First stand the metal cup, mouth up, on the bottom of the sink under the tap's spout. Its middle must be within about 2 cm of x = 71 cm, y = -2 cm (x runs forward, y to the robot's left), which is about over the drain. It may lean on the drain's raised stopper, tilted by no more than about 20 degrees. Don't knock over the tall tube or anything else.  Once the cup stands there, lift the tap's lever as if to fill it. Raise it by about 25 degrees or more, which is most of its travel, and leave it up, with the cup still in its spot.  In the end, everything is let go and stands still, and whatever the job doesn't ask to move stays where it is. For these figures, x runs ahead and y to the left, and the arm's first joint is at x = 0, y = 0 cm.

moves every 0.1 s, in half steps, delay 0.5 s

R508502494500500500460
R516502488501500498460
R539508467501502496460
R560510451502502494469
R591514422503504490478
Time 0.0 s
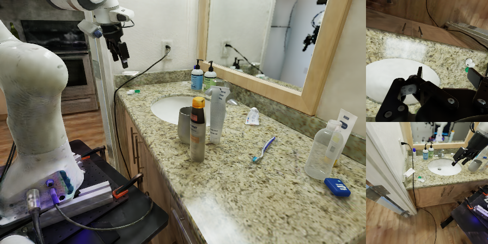C526 R436543467506596526438483577087e390447344

R610514401504504487488
R623516384505506483500
R628518375506506481500
R629520373506506481500
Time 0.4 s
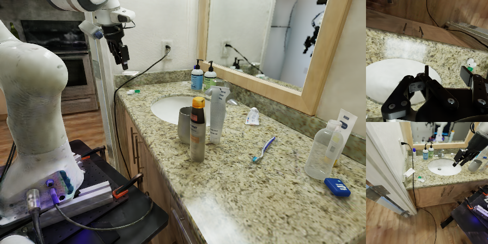C526 R437544467506596526439483577065e390447344

R629520373505504483500
R628522375505504483500
R629522377505504483500
R624524380503504482500
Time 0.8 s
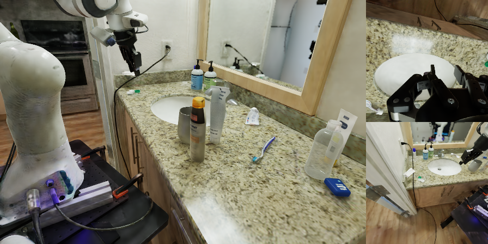C526 R455548453512596527441485579043e388448341

R619524385503504484500
R600526400501504488500
R585526414501502490500
R560522438498500491500
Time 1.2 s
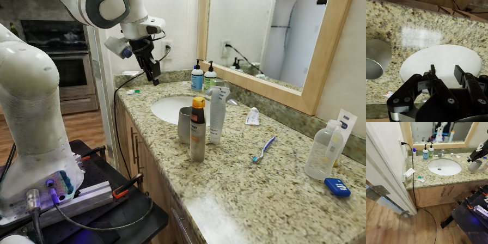C526 R476551435521594528443488582043e384450339

R542518456498500493500
R524510474
R513506485
R507502492
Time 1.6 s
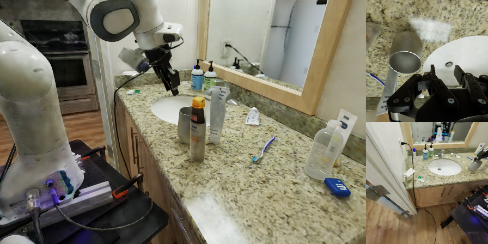C526 R493555418529591530446490583043e385449341

R506500493
R506498493
R504498493
R504500493
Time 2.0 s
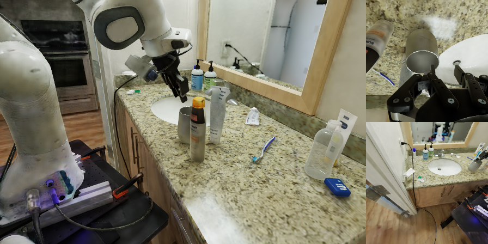C526 R499557412531590530447491584043e389448343

R504500495
hold
hold
hold
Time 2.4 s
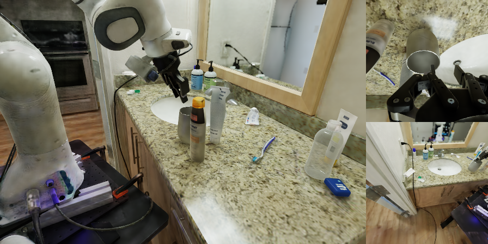C526 R500558412532590530446491584043e389447343

hold
R503508503
R509518505
R514540508
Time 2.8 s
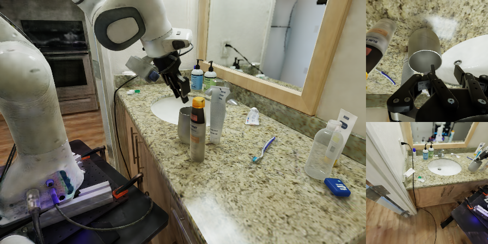C526 R500557411532590529446492584043e389447343

R516558515
R513564518
R511566520
R510554517
R508542515
R506524514501500502460
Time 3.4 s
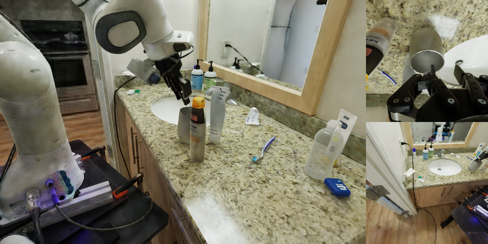C526 R502560411533590529446493584043e393446344

R507510512501500502460
R507500512503500503460
R507496512503502503469
R505496512503502503478
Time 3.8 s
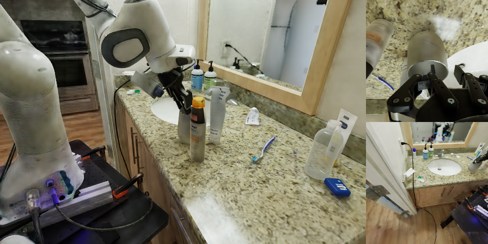C526 R503569412533590529445493583043e403444349

R503498511503502503488
R502498509501500502492
R502498507501500502492
R498490506500500500492
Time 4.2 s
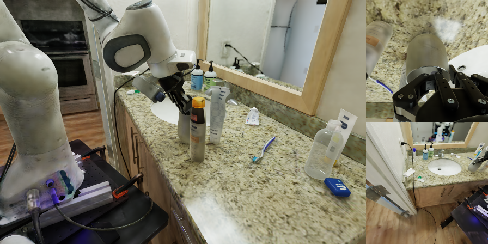C526 R503571412532590528445494583021e407443350

R497480503
R491460502
R488438499
R487434496
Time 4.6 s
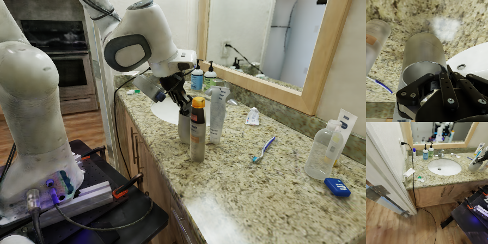C526 R504571413532590529446492583007e408443350

R485436494
R486456492
R486474490
R489486488
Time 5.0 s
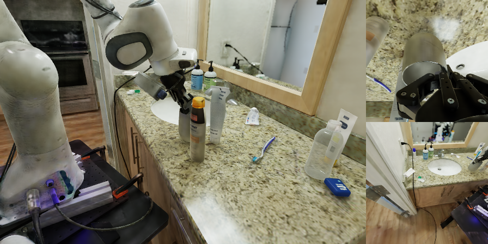C526 R504569414531590529445492583007e406443350

R489494488
R491496489
R491496489
R491496489
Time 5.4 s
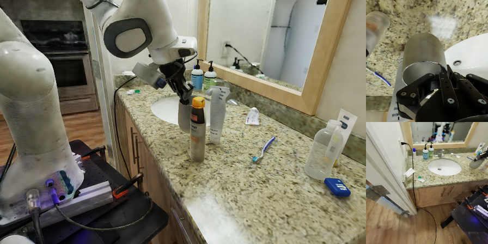C526 R503562415531590531444491583007e399444347

R492496493
R493496496
R496498499
hold
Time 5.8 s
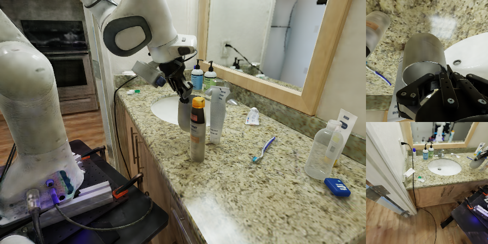C526 R503561415531590531444491583007e398445347

hold
hold
hold
R501500511
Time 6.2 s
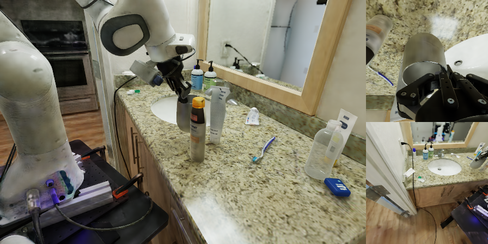C526 R502561414532590529446492584007e396445346

R500498521
R500496552500498500492
R500494579502496499492
R507500621503496497492
R518510653504496495492
R535534673506496495492
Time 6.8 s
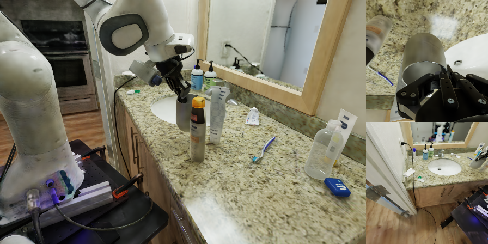C526 R502561414532590529446492584007e395445346

R551556683505494497492
R565582684505494497492
R577602681
R579622673502496494492
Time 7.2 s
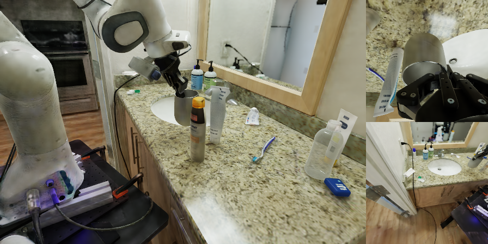C526 R500559424533589531444493582007e398444349

R581636665502496494492
R579644658502494492492
R579650652502494492492
R578644641504496493492
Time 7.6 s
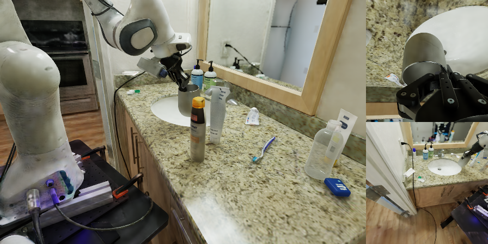C526 R503562448534587535440491580007e413443365

R573636636505496491492
R562618616504498493492
R553600597502498492492
R546582572502500492492
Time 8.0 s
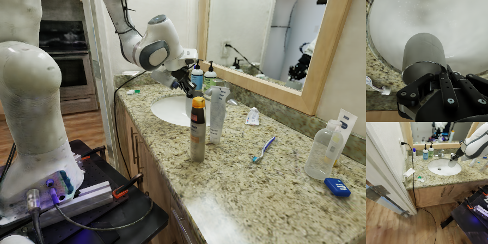C526 R510578471534586537438492578007e432449389

R543568554502502492492
R537560536502502494492
R534556527
R529550517
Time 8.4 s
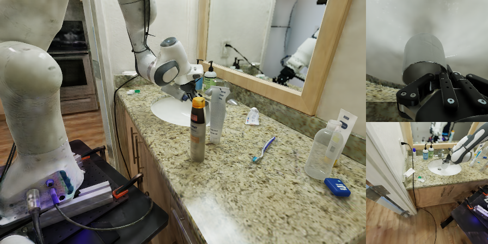C526 R517593487535585539436491576007e445462405

R522546511
R517538505
R515532500
R513526500
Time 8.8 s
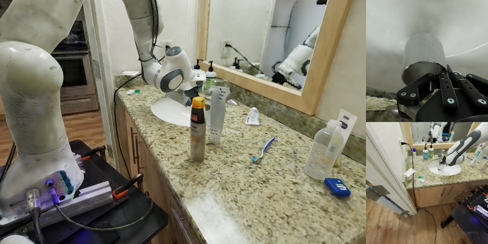C526 R522602496535585540435491575007e450472413

R511524497
R511522497
R509524496
R509522496
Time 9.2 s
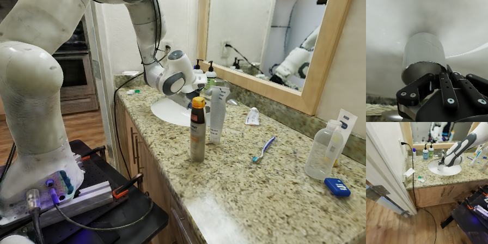C526 R524605499535585540435491575007e452475415

R504516499
R502508501
hold
hold
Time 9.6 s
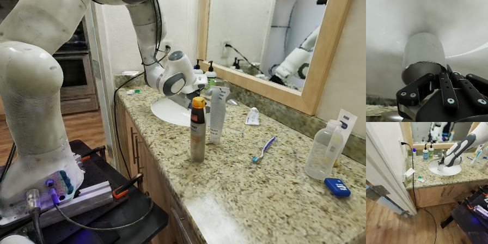C526 R524606499536584540435491576007e452476416

hold
hold
hold
R501502498500500500527
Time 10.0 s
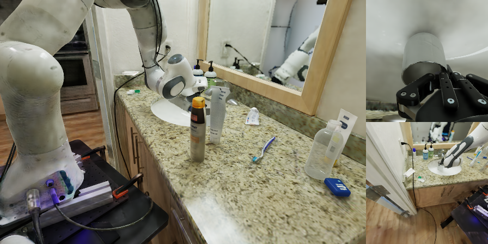C526 R525608498537584540436492576007e453478417

R501500498500500500527
R501500498500500500527
R500500500500500500518
R495490496500500500509
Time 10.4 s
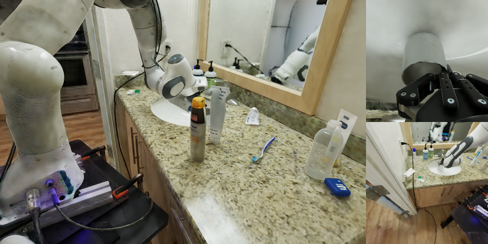C526 R525608498537584540435492576007e453478417

R492480493
R484462485
R476442476
R467426463498500499500
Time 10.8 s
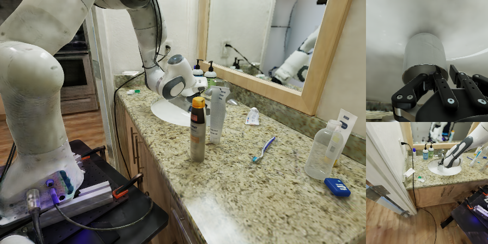C526 R526608498537584540435493576030e453478417

R460416453499498498500
R450402436498498493500
R446394420500496487500
R448384414500496485471
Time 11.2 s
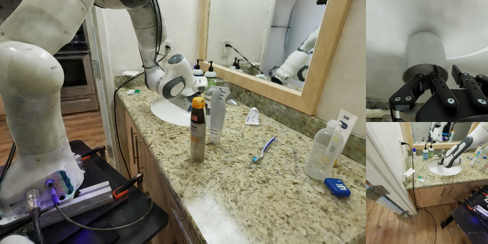C526 R526608498538584540435493576035e453478417

R450378413500496485471
R470380431503496488475
R489384453505498491485
R511410484504498495494
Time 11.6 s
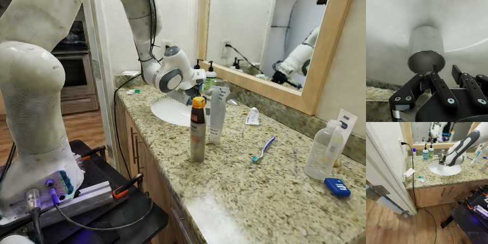C526 R524597495541582541435495575035e447470413

R524438509
R520470518
R518486524
R510496517
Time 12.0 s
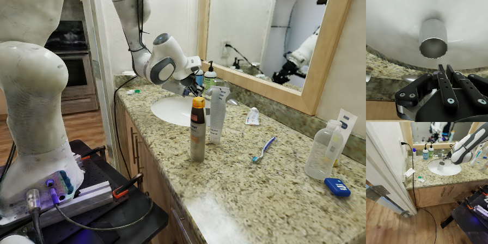C526 R522581487547577543433499574010e440460406

R503502511
R498506506
R495506503
R494504500
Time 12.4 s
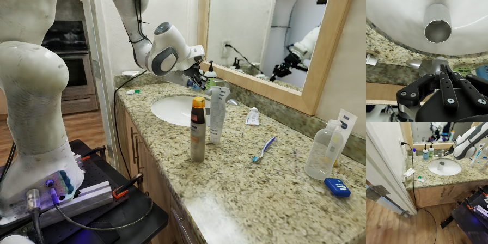C526 R526571488550574545433500574006e437456402

R494504498
R496502499
hold
hold
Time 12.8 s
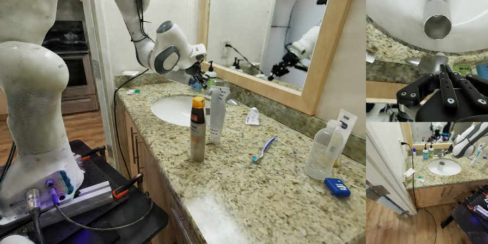C526 R528570490550574545433500574006e438457402

R496498499
R496496499
R497496497
R499496498
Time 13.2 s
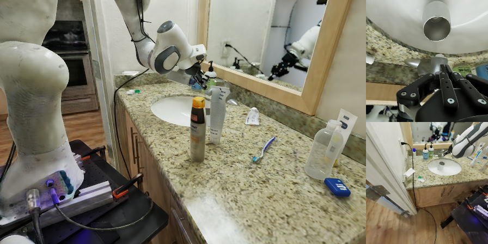C526 R527571490549575544433500574006e437457403

R499496498
R499496498
R504496501
R512494503
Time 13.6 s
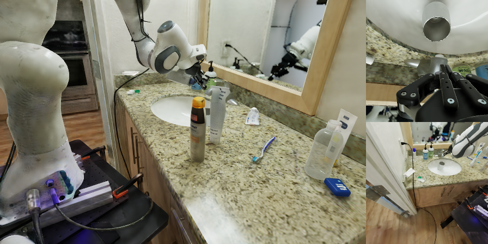C526 R527571490548576544433500574006e437457403

R521494508
R528494512
R532494513
R535496516
R537500517
R538504519
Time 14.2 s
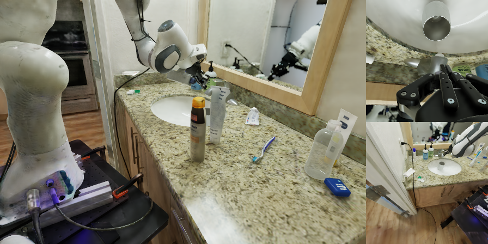C526 R528570490548576544433500574006e437457402

R539506522
R539508522
R537510523
R535510523
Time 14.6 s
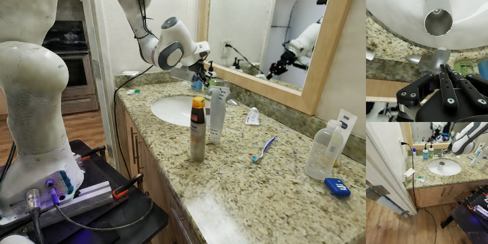C526 R531568491548576544433499574006e438457402

R532508520
R528502519
R527494520
R531484522
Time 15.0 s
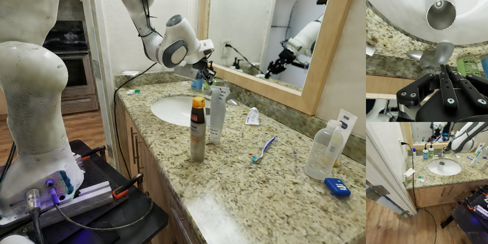C526 R534566493548576544433499574006e439457403

R536474525504498495500
R544464527504498493500
R553456532505500491500
R559448534505500491500
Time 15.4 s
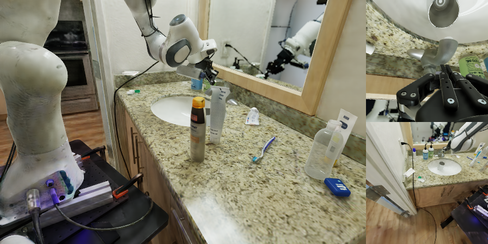C526 R537567494547577543433499574006e440459403

R561450534505500491500
R559452534505500491500
R551462532505500491500
R544472527505500491500
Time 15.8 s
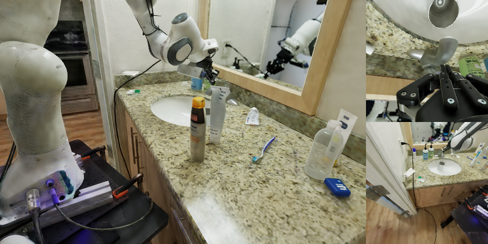C526 R538566494546578543433499574006e441459403

R538478526505500491500
R535482525505500491500
R535482525505500491500
R535482525505500491500
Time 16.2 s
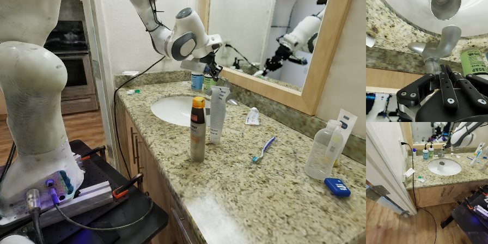C526 R541562496546578543433499574006e441459403

R531484522505500491500
R522490519506500493500
R514496517506500495500
R509500513
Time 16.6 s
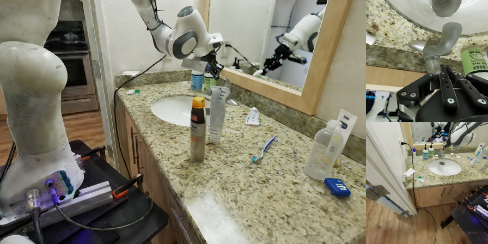C526 R542561496546578543433499574006e441459403

R503502511
R498500508
R494500505
R491498502
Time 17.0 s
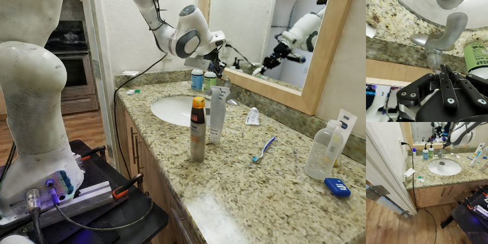C526 R546559498548576543432500574006e442460404

R492496500
R495498496
R496498493
R498498493
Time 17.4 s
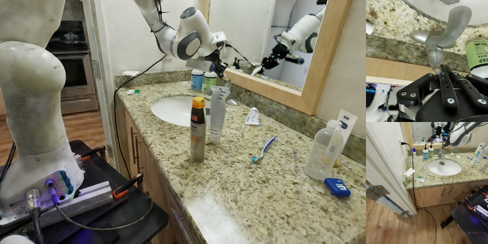C526 R547559499549575545432500574007e444461404

R498498493
R498498493
R498498493
R487498488
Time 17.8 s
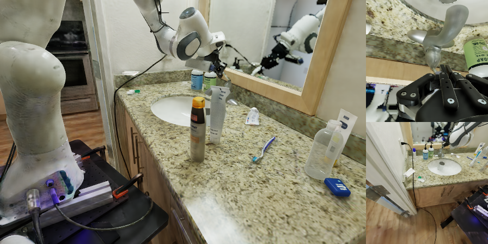C526 R547559500549575545432499574007e443461404

R476500483
R451498467498502501540
R428496452495502503540
R427486429488500511540
R431478407482500520540
R443472394478500525540
R451468388475502528540
R454480408480502525540
R455494426484502520533
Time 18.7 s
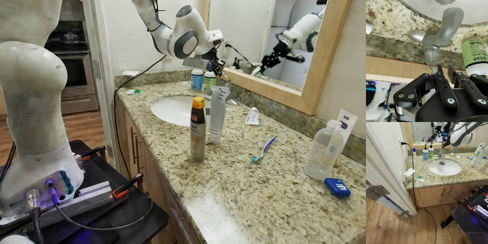C526 R543556499550574545432500574023e441458403

R460514453489500516524
R463528469490500512515
R469534478493500510507
R473534480493500508500
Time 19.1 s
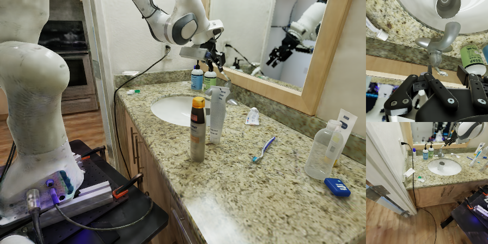C526 R540550489544580540432501574054e435452395

R476530481493500508500
R476528481494500507500
R481522486496500507500
R486514490
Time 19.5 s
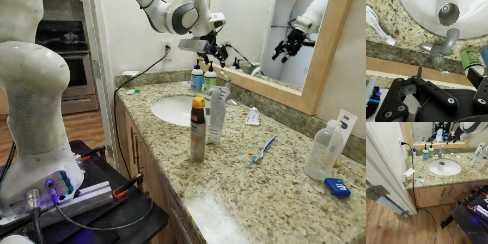C526 R537545483540584536433500574087e432449389

R492504493
R497498497
hold
hold
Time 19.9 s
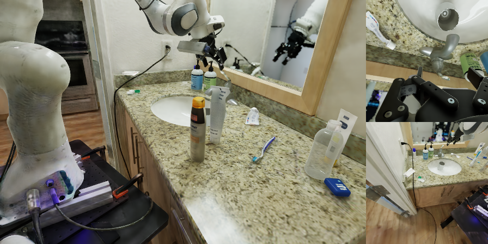C526 R536548481538586535433500574087e432449389

hold
hold
hold
hold
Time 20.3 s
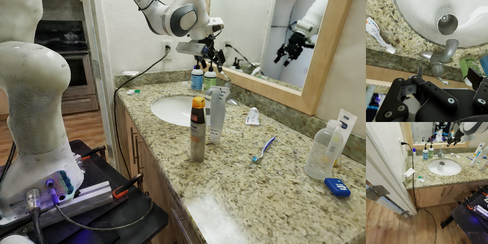C526 R534549480537587534433500574087e431448388

hold
hold
hold
hold
